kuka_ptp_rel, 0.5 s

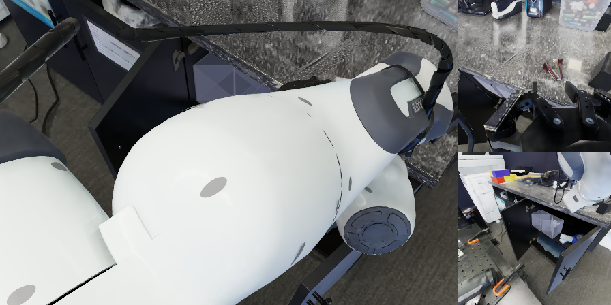R joints -28 44 21 -97 98 160 46, 769 -99 53, 75 34 -57, 41 -91 -1, 52. Camera 292 -200 733, 36 30 -88, 64 -77 0

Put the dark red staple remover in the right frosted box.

PTP_REL {A1 0.10, A2 0.03, A3 -0.69, A4 0.91, A5 -4.05, A6 -0.02, A7 4.24}
GRIP(52.1)
